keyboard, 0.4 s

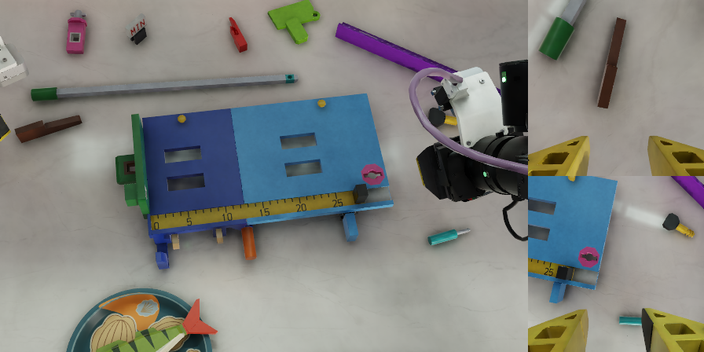R 240 681 327, -19 87 46, 93 1 37, 34. L -327 775 417, 34 93 10, 59 -13 -80, 37. Camera 859, 4 91 41, 100 -4 0

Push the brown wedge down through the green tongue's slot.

L> a8 f9 w2 i4 e4 l1
